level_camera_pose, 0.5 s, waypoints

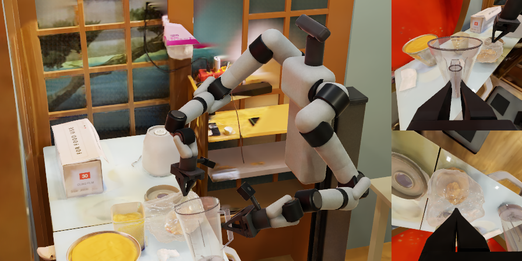R -34 1073 1728, -9 99 -10, 67 -2 -74, 0. L 94 1012 1458, -83 43 35, 43 13 89, 16. Camera 1203, 0 44 90, 100 0 0
R491768682491599490567498426000 L524753614417543535543513589016

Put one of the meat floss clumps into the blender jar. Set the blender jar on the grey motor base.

R491768682491599489567498426040 L523749616413537533540515590000
